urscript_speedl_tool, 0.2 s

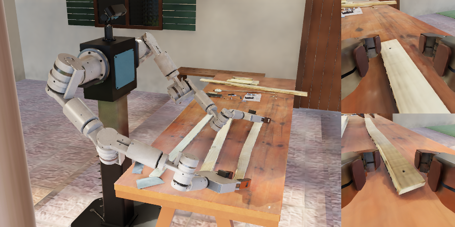R 316 866 1491, 64 34 69, 73 3 -69, 84. L 599 858 2252, 63 34 70, 74 3 -68, 92. Camera 888, 0 34 94, 100 0 0

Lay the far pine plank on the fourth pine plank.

speedl(in_tool([0.010, 0.004, 0.004, -0.01, 0.01, -0.02]), a=5) # right
rq_move(44) # right
speedl(in_tool([0.009, 0.003, 0.000, 0.00, 0.00, 0.00]), a=5) # left
rq_move(27) # left
